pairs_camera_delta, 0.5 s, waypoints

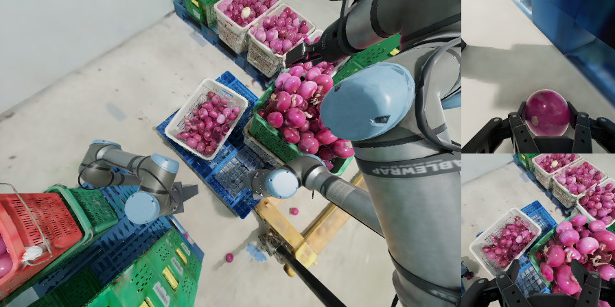R 217 -282 404, -14 -28 95, 98 -17 10, 88. L -689 281 1279, 10 74 66, -97 23 -10, 68. Camera 1381, 7 -20 -98

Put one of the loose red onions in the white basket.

L: position x=+6 y=-57 z=-80 rotation rx=+0.0 ry=+0.0 rz=+0.1 grip=-40
